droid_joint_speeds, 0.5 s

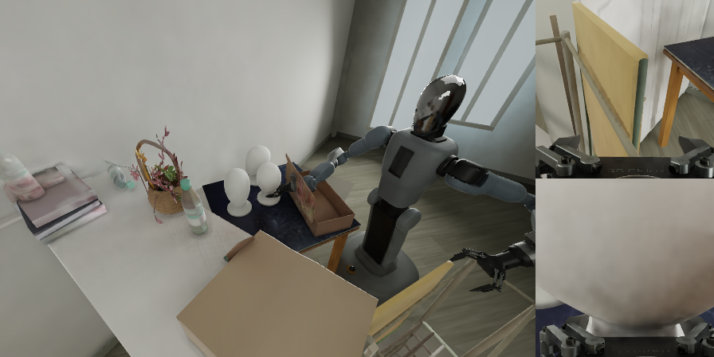R joints -45 49 3 90 67 -8 63, 589 -490 59, 66 -59 -47, -67 -74 0, 93. L joints 130 -52 -111 -123 -53 35 51, 300 446 292, 77 -32 -56, -38 -93 0, 103. Camera 1068 534 1010, -34 -73 -59, -91 42 0

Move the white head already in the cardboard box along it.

[-0.10, -0.24, -0.03, 0.22, 0.06, -0.12, -0.38, 0.49, 0.00, 0.00, 0.00, 0.00, 0.00, 0.00, 0.00, 0.00]
